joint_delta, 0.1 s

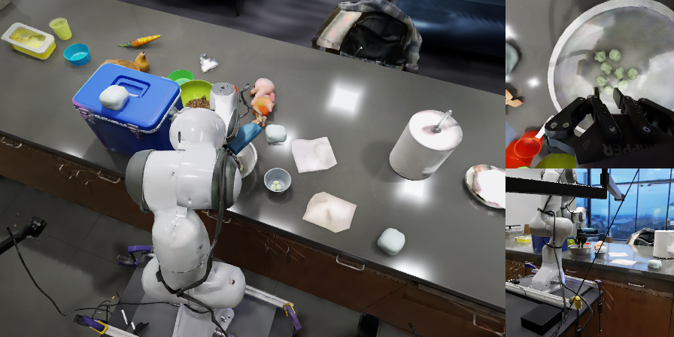R joints 11 7 1 -132 2 139 -56, 512 116 63, -1 2 -100, -92 39 1, 32. Camera -138 -203 1141, 49 16 -86, 32 -95 0

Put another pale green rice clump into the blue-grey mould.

R502495499498482498510501
